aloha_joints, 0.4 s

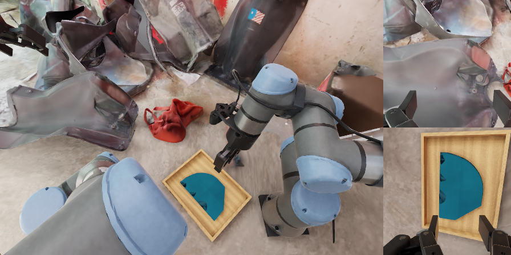R joints -13 -48 -141 -69 104 35, 121 -121 200, -20 24 -95, 64 -70 -31, 50. L joints -46 -53 -111 -86 71 41, 366 405 425, 46 0 -89, -2 -100 0, 87. Camera -109 0 755, 55 -5 -83, -5 -100 2
[-0.798, -0.924, -1.941, -1.495, 1.247, 0.716, 1.00, -0.225, -0.843, -2.467, -1.201, 1.823, 0.612, 0.57]

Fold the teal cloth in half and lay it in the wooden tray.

done
